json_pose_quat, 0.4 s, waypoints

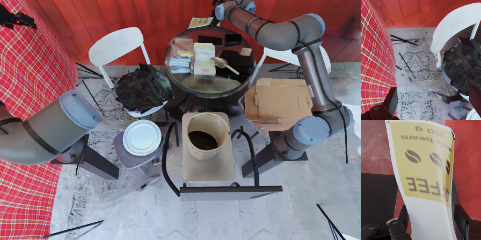R 847 -218 71, 7 49 -87, 100 -9 3, 59. L 380 615 439, 49 -1 -87, -2 -100 0, 87. Camera -317 -15 1004, 43 0 -90, -1 -100 -1
{"right": {"position": [0.847, -0.218, 0.071], "rotation": [0.163, -0.711, -0.653, -0.202], "gripper": 0.059}, "left": {"position": [0.380, 0.615, 0.439], "rotation": [0.002, 0.967, -0.010, 0.254], "gripper": 0.087}}

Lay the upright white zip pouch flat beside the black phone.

{"right": {"position": [0.848, -0.218, 0.051], "rotation": [0.163, -0.712, -0.653, -0.201], "gripper": 0.019}, "left": {"gripper": 0.088}}
